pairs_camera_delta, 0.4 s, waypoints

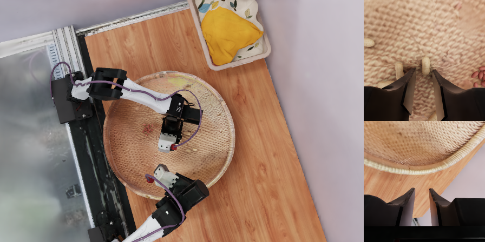R 44 218 1250, 15 -30 94, 52 -79 -33, 23. L -43 57 1473, -13 68 72, -98 -20 1, 27. Camera 1493, 2 -16 -99

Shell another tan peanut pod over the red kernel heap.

R: position x=+0 y=+0 z=+0 rotation rx=-0.1 ry=-0.1 rz=-0.1 grip=+13 | L: position x=-2 y=+1 z=+9 rotation rx=+0.3 ry=-0.4 rz=+0.0 grip=-19
